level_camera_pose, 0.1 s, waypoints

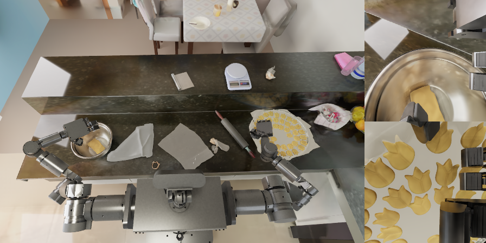R 581 1223 625, 23 97 -3, -63 12 -77, 41, tips -61 -66 137, -69 -114 135, -44 -131 133, -6 -90 63. L -573 1063 535, -35 93 12, 45 6 89, 74, tips -58 71 137, -72 151 129, -52 181 130, -11 105 32. Camera 1257, 1 86 51, 100 -2 0
R645806406523597497437512423041t500500500i500500500m500500500r500500500 L357766384465593512545506589074t500500500i500500500m500500500r500500500

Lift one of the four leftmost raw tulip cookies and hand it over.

R645807406523597496437512423044i500501500m500501500r500500501 L357766384465593512545506589076m500499500
